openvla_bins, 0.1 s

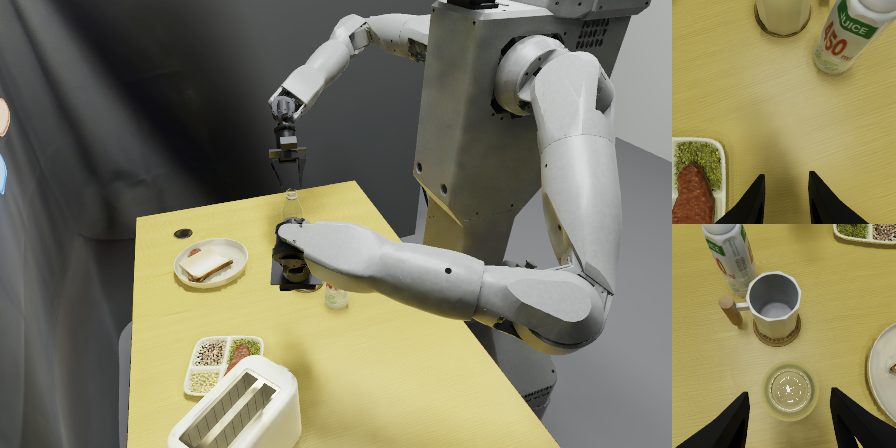R -126 -116 1242, 12 99 -10, -98 11 -14, 50. L -78 131 962, 0 47 89, 100 0 0, 26. Camera 854, 0 -83 -56

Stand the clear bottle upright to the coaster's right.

126 114 132 128 128 128 143 128 128 128 128 128 128 76
